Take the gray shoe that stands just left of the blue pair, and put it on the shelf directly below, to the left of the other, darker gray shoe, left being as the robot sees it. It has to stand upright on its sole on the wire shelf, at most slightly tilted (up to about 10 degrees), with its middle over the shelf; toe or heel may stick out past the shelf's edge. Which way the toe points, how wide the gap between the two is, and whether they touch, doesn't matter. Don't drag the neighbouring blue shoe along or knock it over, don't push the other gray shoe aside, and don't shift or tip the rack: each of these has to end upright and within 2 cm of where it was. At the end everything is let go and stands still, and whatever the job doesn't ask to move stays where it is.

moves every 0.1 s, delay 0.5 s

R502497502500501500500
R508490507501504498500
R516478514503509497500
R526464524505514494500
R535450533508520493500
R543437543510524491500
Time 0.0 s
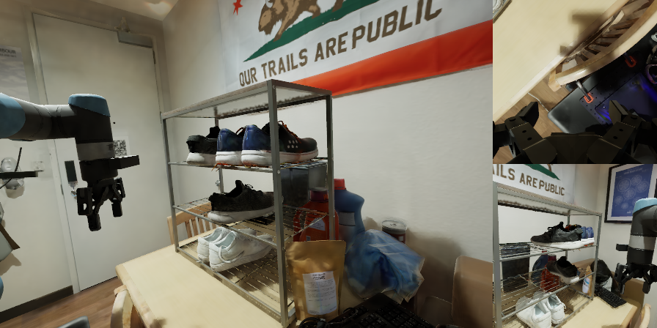C507 R409546386501600500500500400085

R548427551513528491500
R551419558515531491500
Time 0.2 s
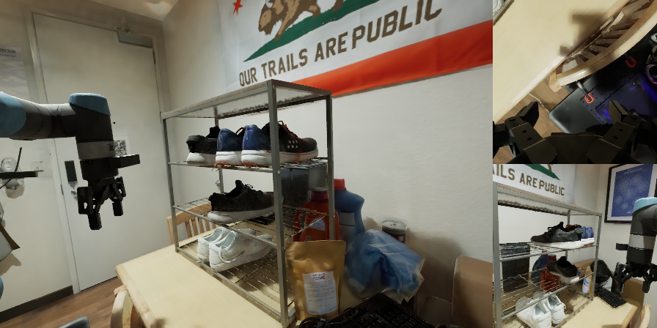C507 R409546386501600500500500400085

R552414563517533491500
R550412566519533492500
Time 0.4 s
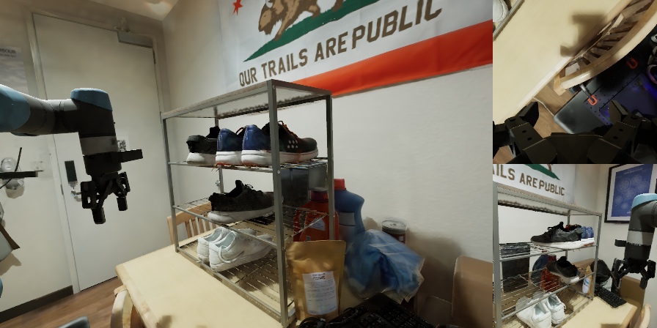C507 R412542388504600502494502400085

R547413567520533493500
R541417565520531495500
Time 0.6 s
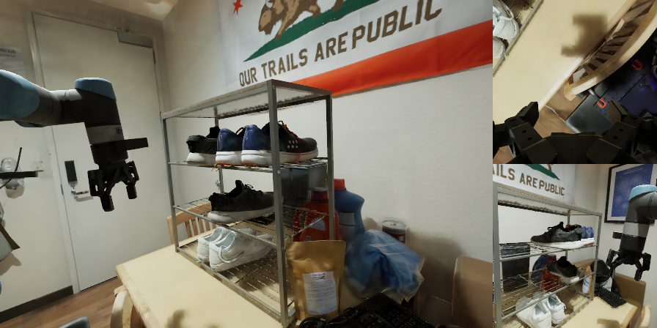C507 R417534393508600505485506401085

R535424561520528496500
R529434554518524498500
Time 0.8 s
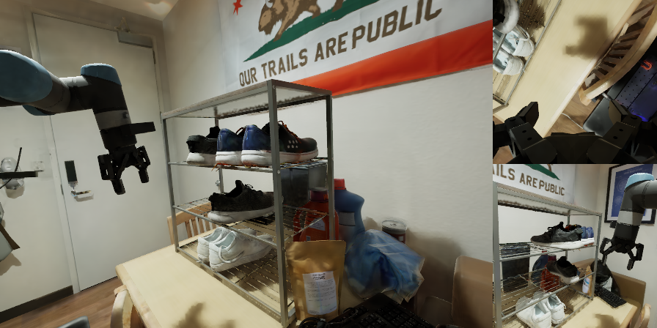C507 R424525400513599510473513405085

R522446545515519499500
R516461533512514500500
